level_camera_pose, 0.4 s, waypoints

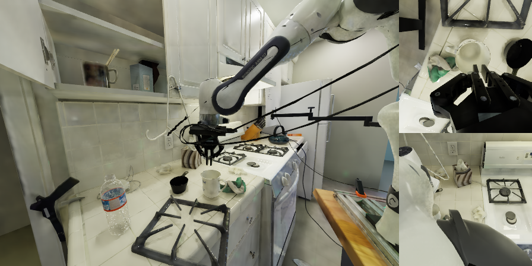R 37 220 555, -2 100 6, -97 -3 24, 10. Camera 376, 0 15 99, 100 3 0
R509555389498600506403497524010

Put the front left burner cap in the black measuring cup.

R533558426496599516402493516010
